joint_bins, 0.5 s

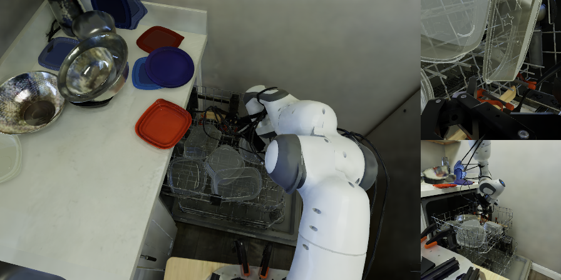R joints -4 59 11 -90 58 143 -28, 666 176 -209, 10 65 -75, 29 71 65, 88. Camera 88 197 825, 45 5 -89, 11 -99 0

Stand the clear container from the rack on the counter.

132 169 131 177 125 120 132 253
